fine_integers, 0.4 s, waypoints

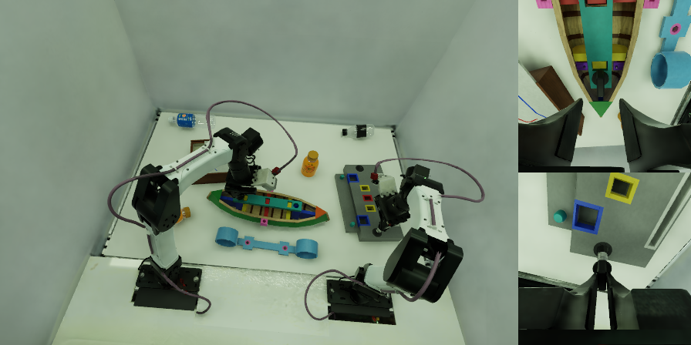R 205 -388 108, 19 7 -98, 34 -94 0, 11. L 278 112 140, -3 -19 -98, -99 11 1, 49. Camera -195 21 944, 56 2 -83, 7 -100 2
20489,-38751,10766,-30419,-5362,-3044,1071,27827,11168,13991,19921,-22191,1880,4950

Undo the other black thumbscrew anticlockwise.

20411,-38799,9932,-30465,-5379,-3113,0,27820,10382,11564,18553,-23211,1788,5040
